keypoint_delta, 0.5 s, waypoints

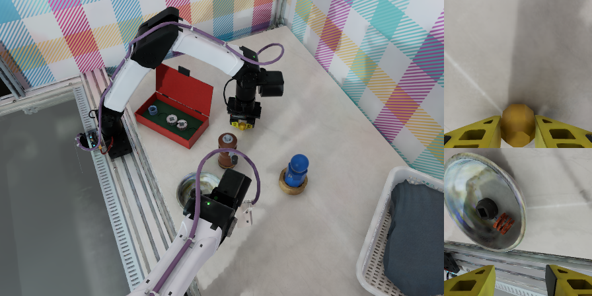R -41 760 314, -20 88 43, 11 46 -88, 36. L 65 848 654, -1 100 -1, 99 1 -17, 22. Camera 865, 0 83 56, 100 0 0

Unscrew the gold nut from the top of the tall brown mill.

R487514499527507498530501506 L501499500494501500506501498
